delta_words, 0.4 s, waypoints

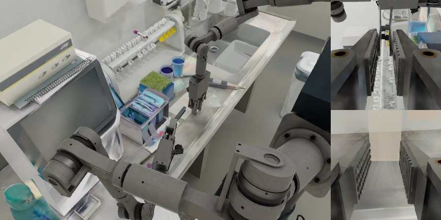R 138 936 870, 0 100 1, 64 -1 77, 25. L 26 757 632, 23 1 97, -1 100 0, 12. Camera 961, 0 73 68, 100 0 0

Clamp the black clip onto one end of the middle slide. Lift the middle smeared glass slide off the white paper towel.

R left 1 up 25 ccw 4 close 4 L left 3 near 2 tipaway 0
